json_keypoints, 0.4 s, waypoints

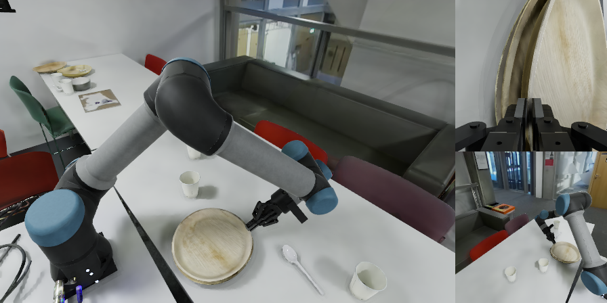R 467 -185 57, -80 19 -57, -54 21 82, 4. Camera 87 -523 735, 49 63 -60, 80 -60 3
{"arm": {"points": [562.5, -207.9, 125.0, 473.1, -187.8, 46.5, 460.0, -182.8, 66.6]}}

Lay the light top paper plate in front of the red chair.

{"arm": {"points": [572.0, -212.2, 166.7, 467.5, -186.4, 112.5, 460.5, -183.2, 131.3]}}
